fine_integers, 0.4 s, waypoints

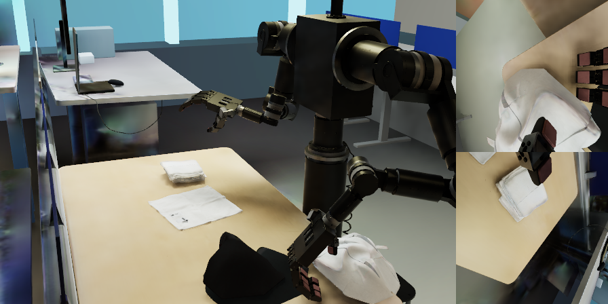R 351 -474 256, 93 2 -37, 1 -100 -1, 117, tips -37 84 167, 68 210 227, 65 238 202, 65 257 170. L 280 512 95, -32 -73 -60, -38 -48 79, 85, tips -28 -95 162, -1 -184 190, -6 -208 165, -7 -226 135. Camera 1034 1673 948, -32 -88 -34, -94 34 0
35125,-47385,25624,-25835,-63,-17601,11700,-3726,8448,16680,6849,21037,22689,6501,23805,20210,6516,25733,16981,28035,51199,9487,21311,-6214,-1368,8505,-2831,-9471,16160,-91,-18427,18999,-634,-20766,16501,-723,-22590,13537

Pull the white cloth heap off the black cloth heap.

35125,-47385,25625,-25835,-63,-17601,11700,-3735,8441,16690,6791,21026,22682,6476,23799,20207,6469,25723,16977,28035,51199,10687,21304,-6207,-1404,8493,-2688,-9574,16040,-27,-18478,19034,-583,-20804,16525,-719,-22592,13538
